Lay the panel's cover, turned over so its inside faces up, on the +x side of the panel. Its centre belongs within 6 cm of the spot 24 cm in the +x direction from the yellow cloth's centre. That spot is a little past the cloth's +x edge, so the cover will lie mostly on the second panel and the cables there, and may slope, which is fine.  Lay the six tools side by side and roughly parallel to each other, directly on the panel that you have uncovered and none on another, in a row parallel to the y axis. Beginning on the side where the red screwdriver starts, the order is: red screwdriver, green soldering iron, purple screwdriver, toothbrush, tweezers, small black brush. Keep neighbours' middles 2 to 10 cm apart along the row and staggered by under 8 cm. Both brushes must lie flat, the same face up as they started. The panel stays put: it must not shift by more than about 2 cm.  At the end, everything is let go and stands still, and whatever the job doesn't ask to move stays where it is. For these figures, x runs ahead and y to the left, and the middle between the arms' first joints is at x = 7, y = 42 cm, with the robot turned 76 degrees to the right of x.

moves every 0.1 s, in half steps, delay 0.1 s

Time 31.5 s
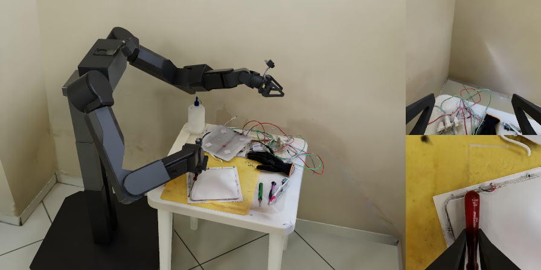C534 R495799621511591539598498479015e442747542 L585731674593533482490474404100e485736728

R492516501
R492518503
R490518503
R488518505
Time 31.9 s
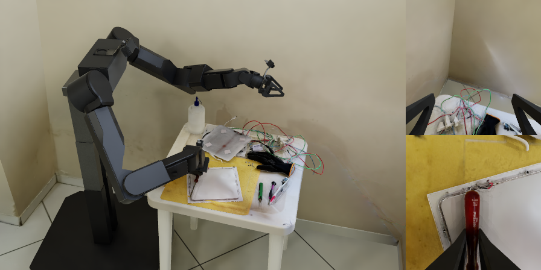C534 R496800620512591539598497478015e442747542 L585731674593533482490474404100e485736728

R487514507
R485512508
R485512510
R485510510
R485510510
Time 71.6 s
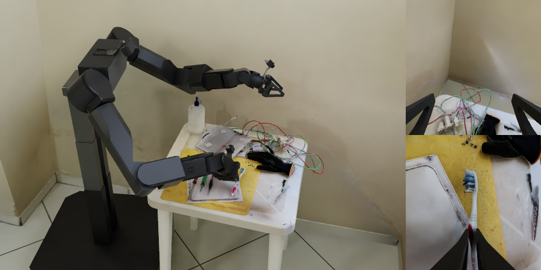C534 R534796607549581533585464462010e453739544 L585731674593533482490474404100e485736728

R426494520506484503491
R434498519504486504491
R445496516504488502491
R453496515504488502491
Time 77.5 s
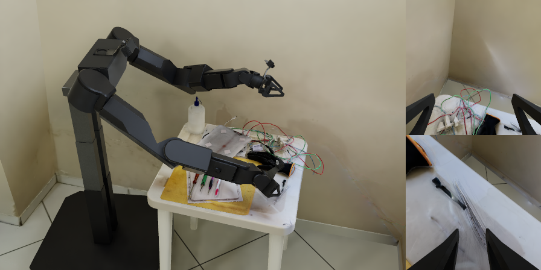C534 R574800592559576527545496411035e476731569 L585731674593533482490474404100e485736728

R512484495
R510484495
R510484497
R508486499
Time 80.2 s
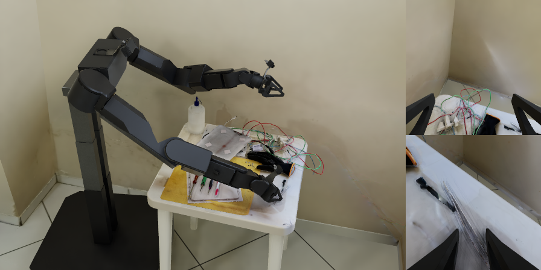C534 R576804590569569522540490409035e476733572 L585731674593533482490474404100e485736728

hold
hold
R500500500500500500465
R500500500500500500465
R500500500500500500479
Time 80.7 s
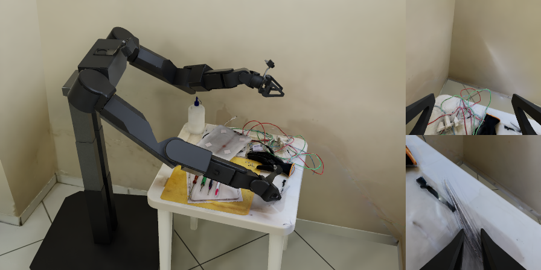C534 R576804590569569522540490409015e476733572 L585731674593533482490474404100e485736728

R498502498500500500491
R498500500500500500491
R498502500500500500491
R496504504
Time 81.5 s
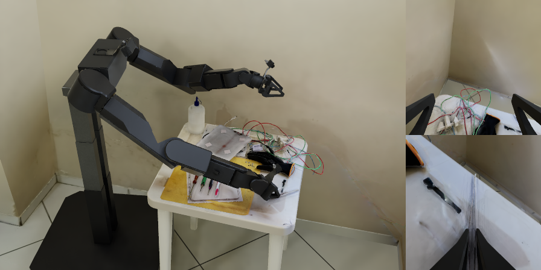C534 R575804592568569525544490411010e476733571 L585731674593533482490474404100e485736728

R476504519498476502491
R469504515496472502491
R465506510494470505491
R476504500496482502491
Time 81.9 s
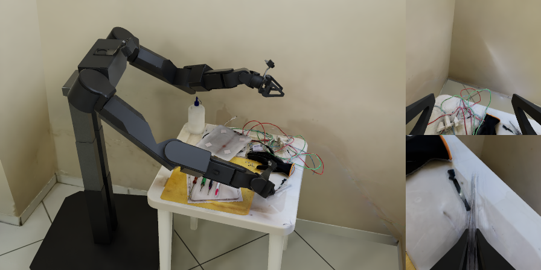C534 R570804597561570537559490420010e475733569 L585731674593533482490474404100e485736728

R479504496494486503491
R476504500494484503491
R476504498496484502491
R480504500498488502491
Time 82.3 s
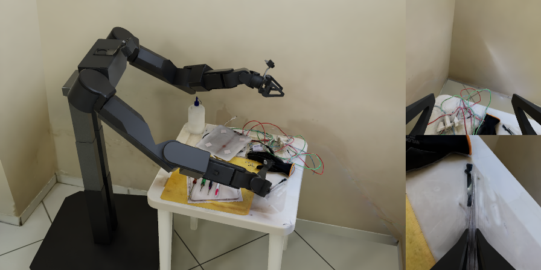C534 R566804599555572543569490428010e474732567 L585731674593533482490474404100e485736728

R484504500496490502491
R484504502496488502491
R484504500496488500491
R484504498494488503491
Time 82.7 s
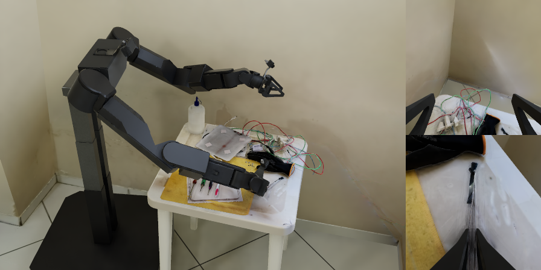C534 R563804601551572547574490434010e474732565 L585731674593533482490474404100e485736728

R485504495494488503491
R493504495494494501491
R497504490
R497504490
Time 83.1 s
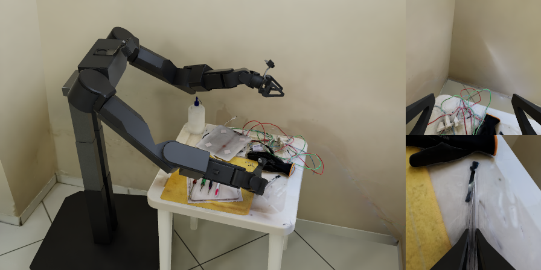C534 R561804602548572549578490438010e474731565 L585731674593533482490474404100e485736728

R497504488
R497504488
R497504488
R497504488
R497504492
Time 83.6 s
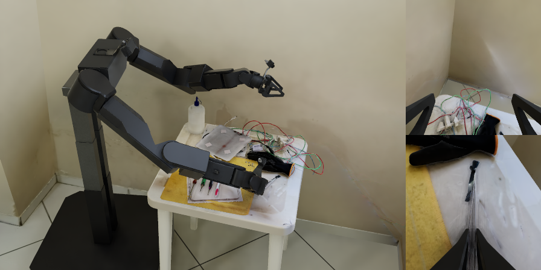C534 R561804602548573549578489439010e474731565 L585731674593533482490474404100e485736728

R499504494
R500504496
R500504496
R499504494
R500504496
R500504496
R500502496
R500502496
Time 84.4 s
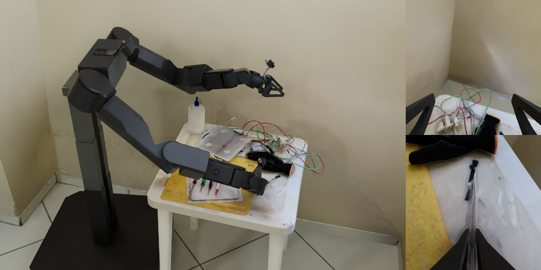C534 R561804601548573549578489439010e474731564 L585731674593533482490474404100e485736728

R500502496
R500502496
R500502496
R500490496
R500478496
R498460498
R499442508508500497491
R477438526511486493491
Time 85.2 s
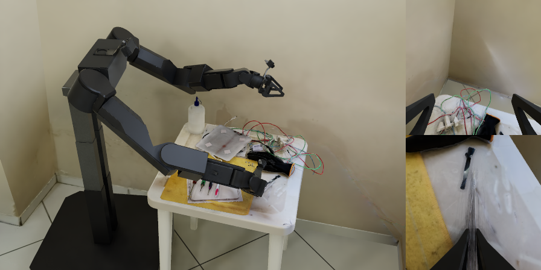C534 R559804596545578543578489438010e472731561 L585731674593533482490474404100e485736728

R458436538513474489491
R467450533511480491491
R463462528509480493491
R451460537511474493491
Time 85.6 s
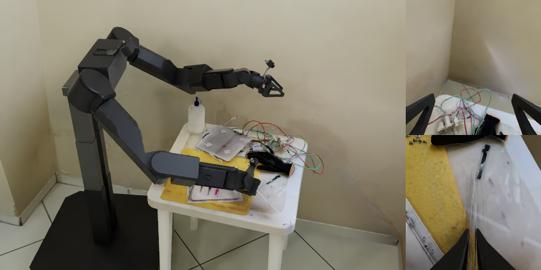C534 R550800595540578548583490446010e465733552 L585731674593533482490474404100e485736728

R441462534511472491491
R434468525509472493491
R428472527508470495491
R435468531505472493491
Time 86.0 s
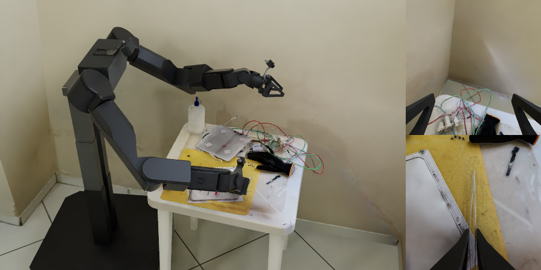C534 R538799596532577556591491459010e458734545 L585731674593533482490474404100e485736728

R443472528505474493491
R449474529507474493491
R460478526505478493491
R468478525506482495491e483506490
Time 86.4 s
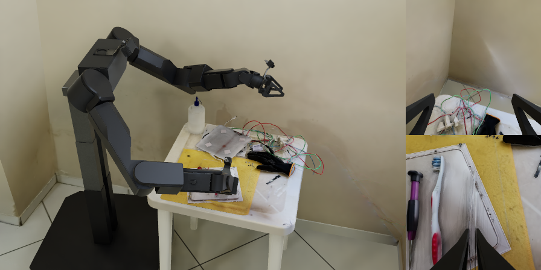C534 R526799596524577560596491473010e453733539 L585731674593533482490474404100e485736728

R483476526508488495491e489508495
R499480528509496493491
R507482525507496491491
R507484525507496493491
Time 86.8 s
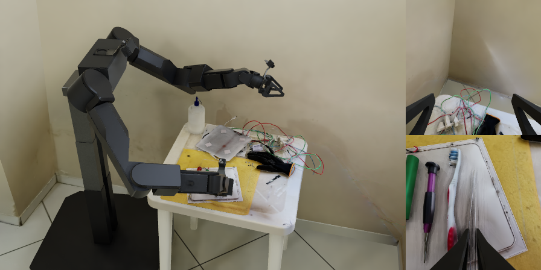C534 R521801596520577560597492478010e451734538 L585731674593533482490474404100e485736728

R505486526508496495491
R507488525508496495491
R506492523508498495491
R507494525508498495491
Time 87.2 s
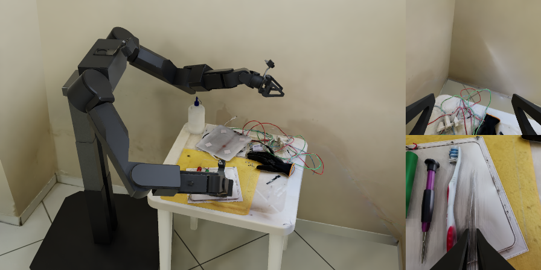C534 R521802596521576561597491478010e450735538 L585731674593533482490474404100e485736728

R505496528506498497491
R503494528506498497491
R503494528506498497491
R501494526506496499491
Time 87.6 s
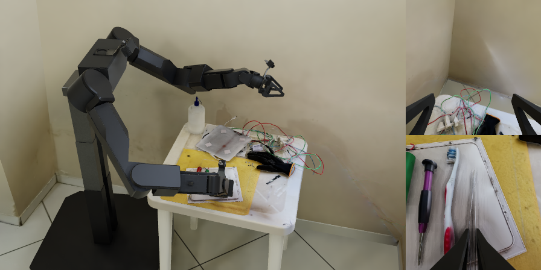C534 R522802596522576561597490478010e450735539 L585731674593533482490474404100e485736728

R501494526506496499491
R503494526
R500494524
R500494522
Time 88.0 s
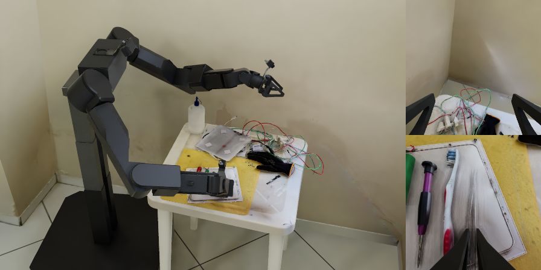C534 R522802596522575562597490478010e451735539 L585731674593533482490474404100e485736728

R500494522
R500494518
R499494510
R500494502
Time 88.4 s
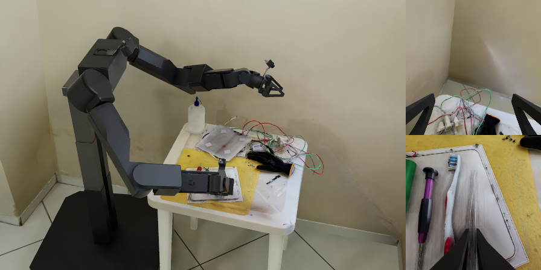C534 R522802599522574563597490479010e451736540 L585731674593533482490474404100e485736728

R500496502
R500496500
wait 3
R500496498500500500514
R500496498500500500509
R500486496500500498507
R503474494
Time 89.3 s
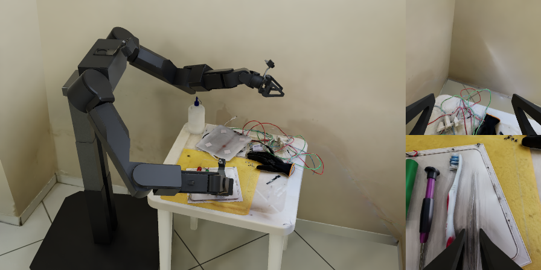C534 R522802599521575563597490479018e451736540 L585731674593533482490474404100e485736728

R507454491
R511442489
R542446502504516500500
R572458515504530502500
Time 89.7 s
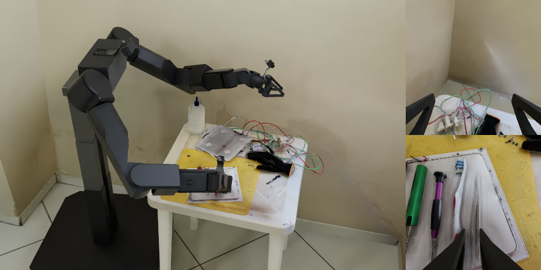C534 R521798599520576562597493477018e450735539 L585731674593533482490474404100e485736728

R589468525504534500505
R590476535506532501505
R566480521506522501500
R570480515504524502500
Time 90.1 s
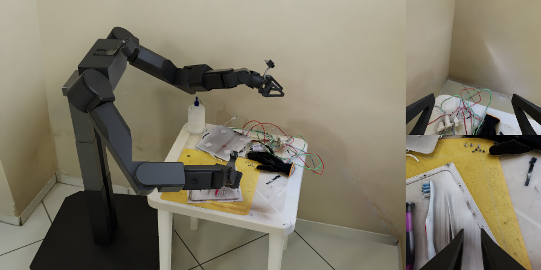C534 R533796604530575558591496458021e454737544 L585731674593533482490474404100e485736728

R582480514504532504500
R570478519506524499500
R569476527506522499506
R578482516502530504506
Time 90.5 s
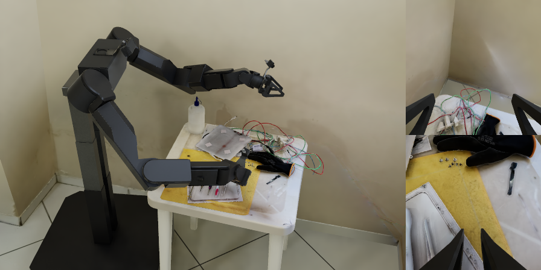C534 R543796608537576554583499444023e459739551 L585731674593533482490474404100e485736728

R568480517504524504500
R569478525506520501500
R574488515504526502500
R572492513504524502500
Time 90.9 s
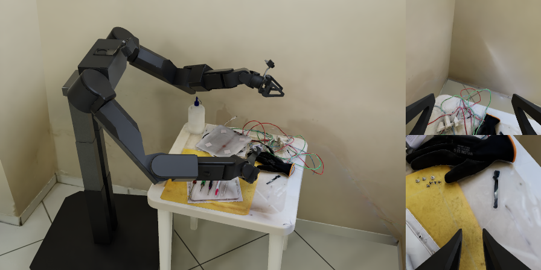C534 R554797611543576548572503431026e465739559 L585731674593533482490474404100e485736728

R560492514502516502500
R551496505500512502500
R546496497498510500500
R538498496498510500500
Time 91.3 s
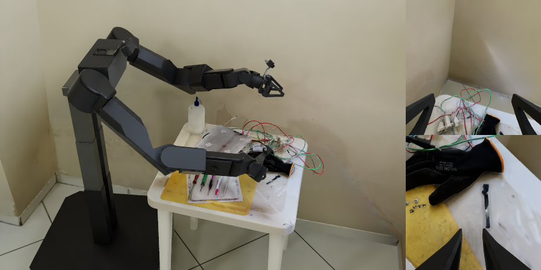C534 R563798615546576546565506424026e472737568 L585731674593533482490474404100e485736728

R532496499498508500500
R526496501
R528492501498504500500
R528488499
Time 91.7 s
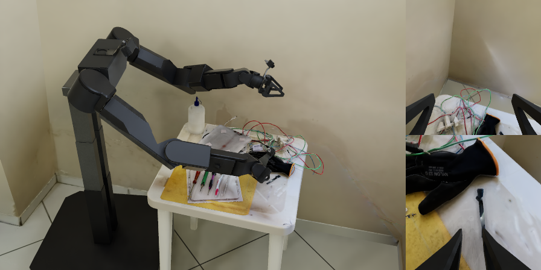C534 R566800616547576544562507422026e476735573 L585731674593533482490474404100e485736728

R528488499498506498500
R524490498496506498500
R518490496
R516486496
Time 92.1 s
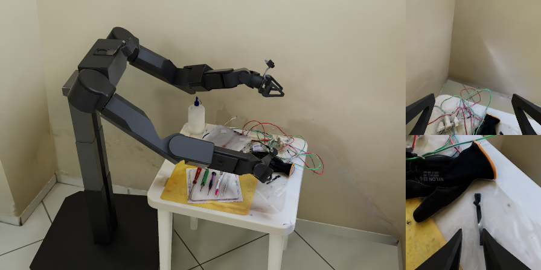C534 R568801617548576543560507421026e478732577 L585731674593533482490474404100e485736728

R516480494
R516480496
R516480496
R514484497
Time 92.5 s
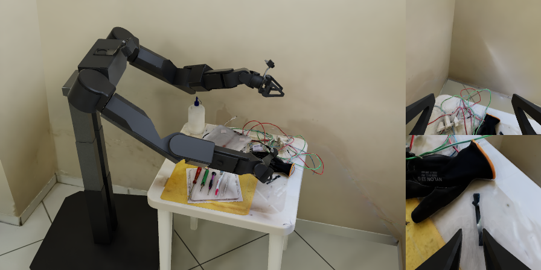C534 R569800617548577542560506420026e479732578 L585731674593533482490474404100e485736728

R506494499
hold
hold
hold
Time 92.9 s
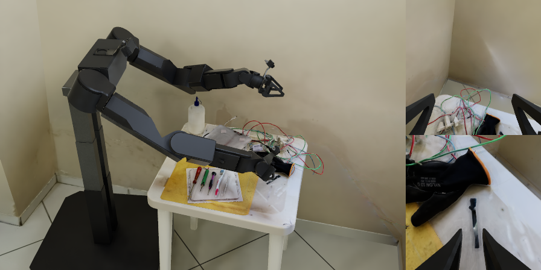C534 R571799616549576542560505420026e480730578 L585731674593533482490474404100e485736728

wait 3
R503510508502502496500
R507516509503506492500
R501522510503506494500
R494526505500504496500
R490536497498506500500
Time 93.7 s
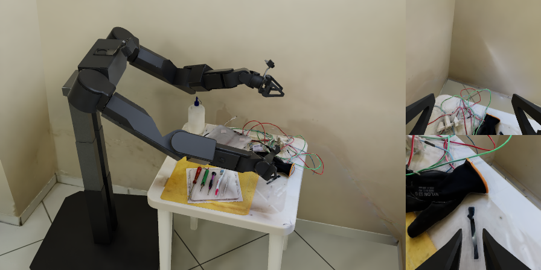C534 R574799618556572541558502418026e480731580 L585731674593533482490474404100e485736728

R488534497
R490530499498504500500
R494526497
R490522501500502500500
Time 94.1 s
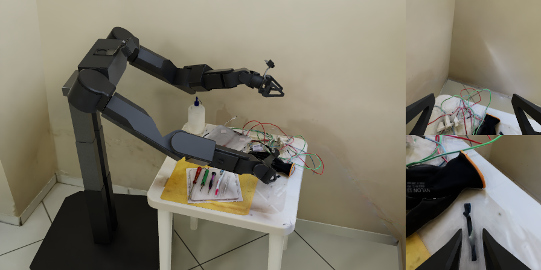C534 R574802617558572538555500416026e480732581 L585731674593533482490474404100e485736728

R490520501e494512501
R490516501
R490512505
R492510505
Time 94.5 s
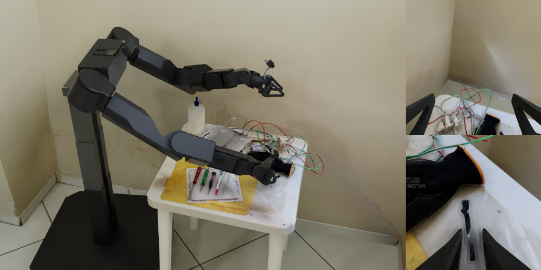C534 R573804616559572536554498416026e480733582 L585731674593533482490474404100e485736728

R492508505
R492508505
R492508505
R494508505
R496504502
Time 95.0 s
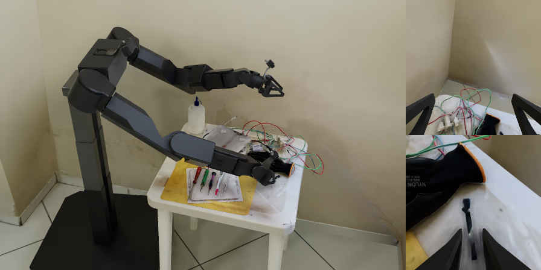C534 R573805616559572537554499416026e479733582 L585731674593533482490474404100e485736728

R496504502
R496504502
R496504502
R496504502
R498504500
R498504498
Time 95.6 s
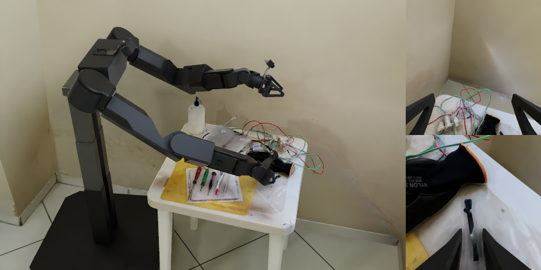C534 R573805617559572537554500416026e479734582 L585731674593533482490474404100e485736728

R498504498
hold
R498504498500500500491
R498504498500500500491
R500504498498500500477
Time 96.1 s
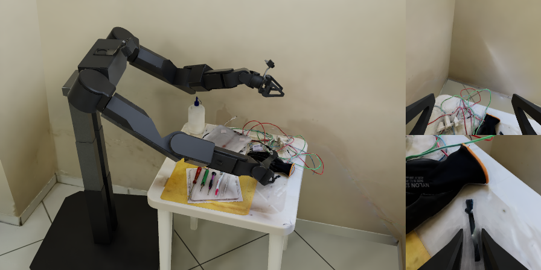C534 R573805617559571538555500416021e479734582 L585731674593533482490474404100e485736728

R500504496498500500482
R501504494498502500495
R501504494
R499504494
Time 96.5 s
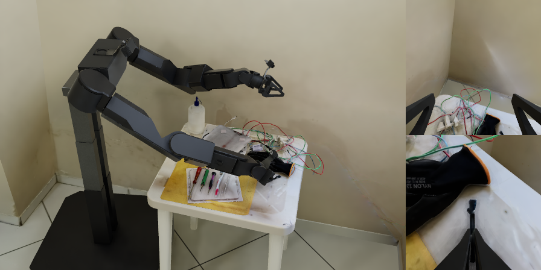C534 R573805618559571539555500416005e479734582 L585731674593533482490474404100e485736728

R499502494
R499490494
R499478494
R498460496
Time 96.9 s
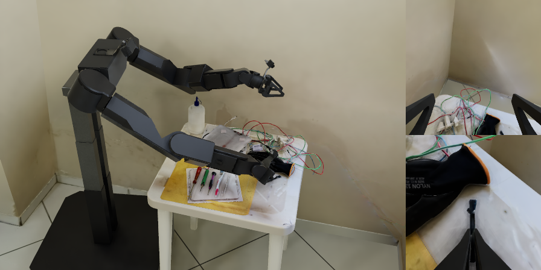C534 R572804618558573537554499416005e478734581 L585731674593533482490474404100e485736728

R501442494
R487440489505484491496
R471440487505470489496
R455458468503468492496
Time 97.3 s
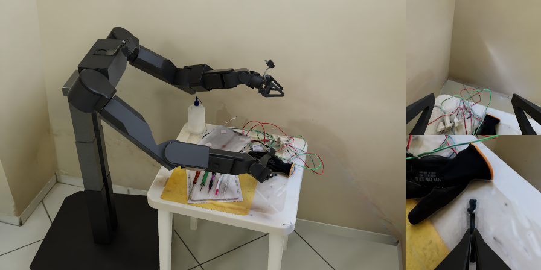C534 R567800616554574541560501420005e474738573 L585731674593533482490474404100e485736728

R446474463501468494496
R464480478502478496496
R464476484501476494496
R452472485503466494496
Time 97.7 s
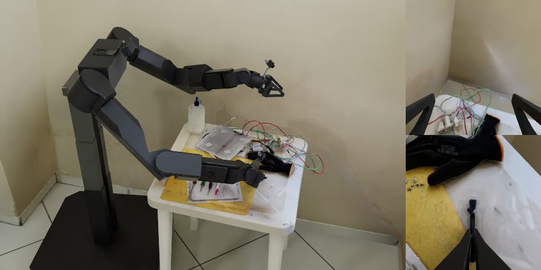C534 R557799609545574550573502432005e467738561 L585731674593533482490474404100e485736728

R466476479499476494496
R464486463498478496496
R447482475500466496496
R465482475495476494496
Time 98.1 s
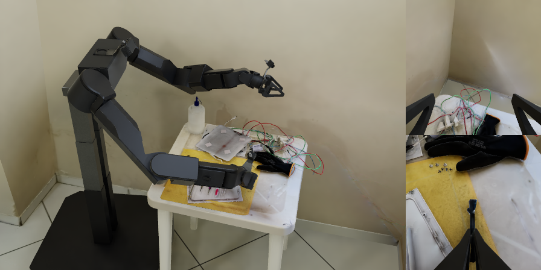C534 R546798607534572561586503448005e464736554 L585731674593533482490474404100e485736728

R467478467497478494496
R453476477499468494496
R467478475497476494496
R477478472497480494496
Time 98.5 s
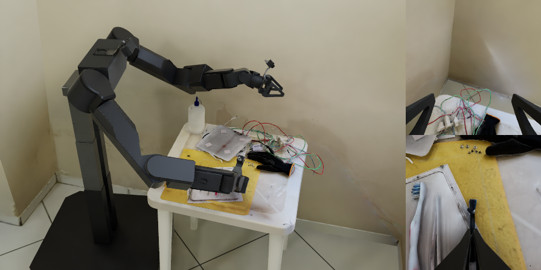C534 R535800602523572566593503464005e462734549 L585731674593533482490474404100e485736728

R478476482499476492496
R482474482499480492496
R498468484497486492496
R509478491497492492496
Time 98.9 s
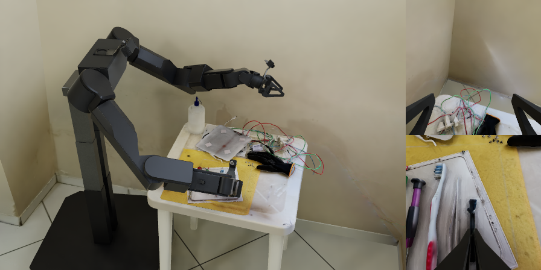C534 R528801598514572568597504476005e460732546 L585731674593533482490474404100e485736728

R516484498499496492496
R514490499499496494496
R512492497
R514494499
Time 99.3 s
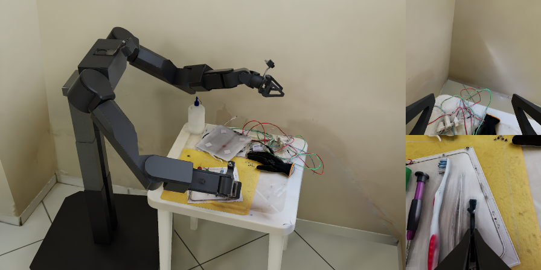C534 R527802597513571569598502478005e461732546 L585731674593533482490474404100e485736728

R516494502
R516496502
R514498503
R510498501
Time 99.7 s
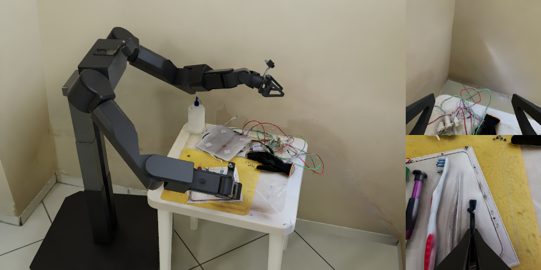C534 R528803597514570570598502478005e461731546 L585731674593533482490474404100e485736728

R510496501
R510496501
R510496501
R510494501
R508494501
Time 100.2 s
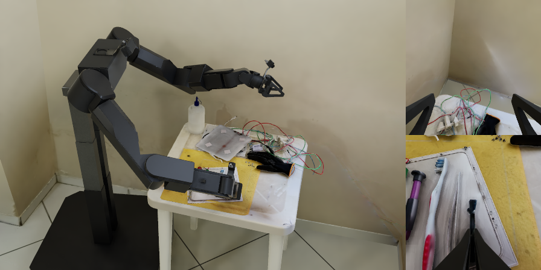C534 R528803597514570570598501478005e461731546 L585731674593533482490474404100e485736728

R508494501
R508494501
R508494499
R508494501
R508494501
R508496499
R506498499
R504498500
R504498500
